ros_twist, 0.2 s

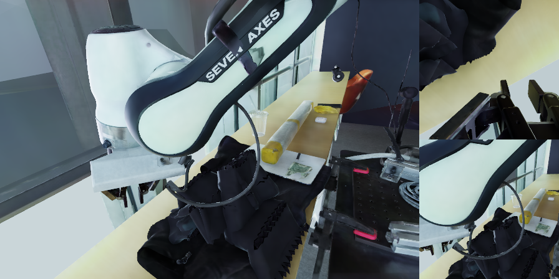R 709 391 147, 28 0 -96, 48 87 14, 30. Camera 341 578 444, 54 -73 -41, -82 -56 -9

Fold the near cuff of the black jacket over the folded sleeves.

twist: {linear: {x: 0.020, y: -0.022, z: -0.060}, angular: {x: 0.22, y: -0.02, z: -0.68}}
gripper: {position: 0.022}
